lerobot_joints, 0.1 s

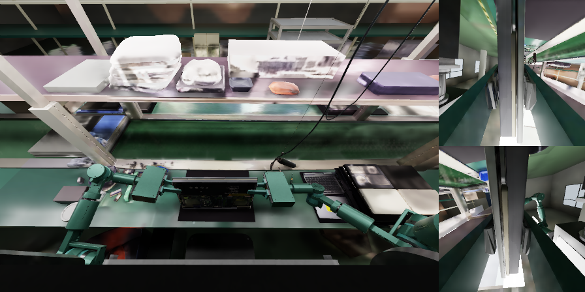R joints -97 59 68 -85 131 60 73, 322 -135 211, 0 100 -1, -99 0 16, 23. L joints 77 87 -99 -91 -75 91 -114, 326 185 211, -6 -96 -28, 99 -1 -16, 24. Torso joints 14. Base. Camera 60 1 821, 64 0 -77, 0 -100 0
{"right_j1.pos": -96.8, "right_j2.pos": 58.9, "right_j3.pos": 67.6, "right_j4.pos": -85.3, "right_j5.pos": 131.3, "right_j6.pos": 59.7, "right_j7.pos": 73.3, "right_grip.pos": 29, "left_j1.pos": 76.9, "left_j2.pos": 87.4, "left_j3.pos": -99.3, "left_j4.pos": -90.9, "left_j5.pos": -75.3, "left_j6.pos": 91.4, "left_j7.pos": -114.1, "left_grip.pos": 29, "t1.pos": 13.6, "forward.pos": 0.0, "left.pos": 0.0, "turn_left.pos": 0.0}

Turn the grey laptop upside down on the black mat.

{"right_j1.pos": -95.6, "right_j2.pos": 59.0, "right_j3.pos": 65.4, "right_j4.pos": -82.8, "right_j5.pos": 133.1, "right_j6.pos": 59.9, "right_j7.pos": 80.1, "right_grip.pos": 0, "left_j1.pos": 75.4, "left_j2.pos": 86.8, "left_j3.pos": -99.3, "left_j4.pos": -87.1, "left_j5.pos": -76.5, "left_j6.pos": 93.0, "left_j7.pos": -120.6, "left_grip.pos": 13, "t1.pos": 13.6, "forward.pos": 0.0, "left.pos": 0.0, "turn_left.pos": 0.0}
